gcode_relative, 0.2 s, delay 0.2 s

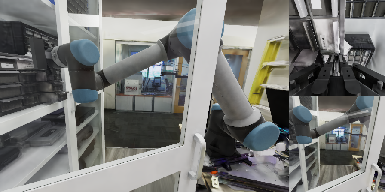R 831 90 190, 90 -43 -9, 8 -4 100, 8. Camera 383 581 166, 3 -98 -20, -100 -5 5

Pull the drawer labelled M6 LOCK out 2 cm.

G91 G1 X-5.4 Y-0.2 Z0.7 A0.0 B0.0 C0.0 S0.5
